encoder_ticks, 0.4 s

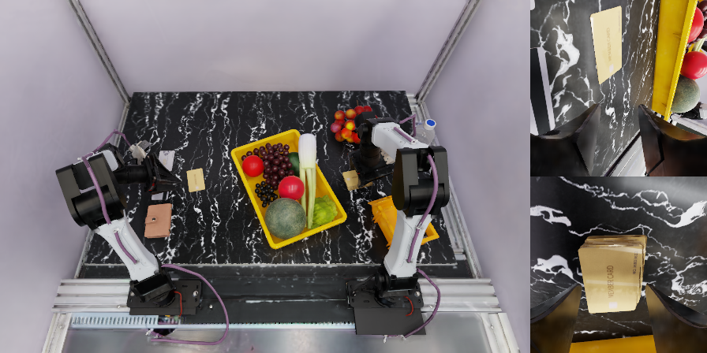R joints 4 116 83 -55 14 80, 373 -284 30, 4 -24 -97, -97 -24 2, 65. L joints 26 114 68 -44 56 9, 334 319 57, 37 -74 -56, 11 -56 82, 39. Camera -172 14 963, 50 1 -86, 0 -100 -1
2098,3373,2988,1418,2207,2962,65,2343,3345,2818,1548,2685,2149,39

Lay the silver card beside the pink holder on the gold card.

2098,3373,2988,1418,2207,2962,66,2347,3314,2830,1534,2685,2155,40
